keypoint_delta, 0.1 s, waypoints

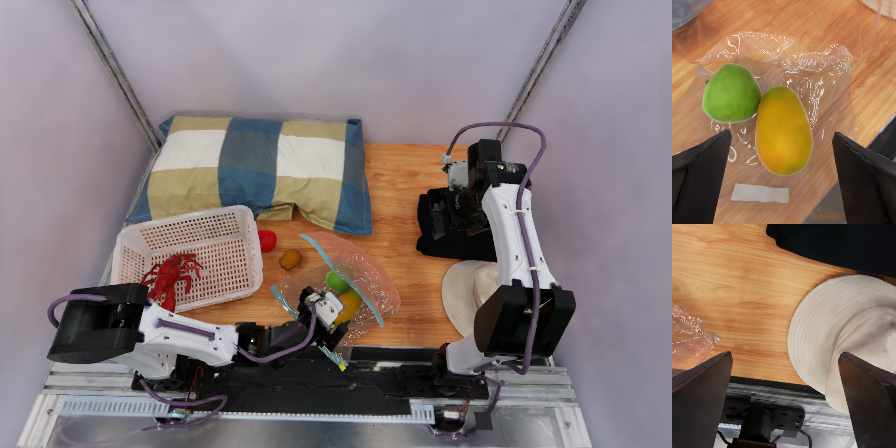R 289 712 442, -6 95 32, 99 1 15, 81. L 19 794 281, 69 27 67, 68 7 -73, 75. Camera 919, 2 84 54, 100 -2 0

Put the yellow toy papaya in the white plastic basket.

R500500499504500501495500499 L520529510503499497496500503
